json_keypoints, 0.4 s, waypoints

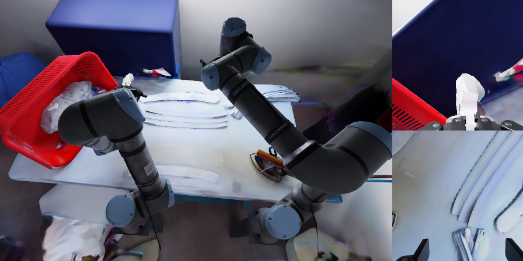R 521 -60 329, 0 -1 -100, 82 57 -1, 87. L 612 420 201, 93 26 -25, 7 -82 -57, 11. Camera -90 32 1072, 47 1 -88, 6 -100 2
{"right": {"points": [520.9, -59.1, 448.8, 476.7, -90.4, 329.1, 564.5, -29.2, 328.5]}, "left": {"points": [500.2, 388.8, 231.2, 613.1, 407.6, 192.3, 610.9, 432.6, 209.8]}}

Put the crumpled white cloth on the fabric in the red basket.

{"right": {"points": [521.0, -59.3, 449.0, 476.9, -90.7, 329.2, 564.9, -29.1, 328.8]}, "left": {"points": [453.8, 510.1, 227.0, 542.3, 584.4, 193.1, 534.3, 597.2, 206.3]}}
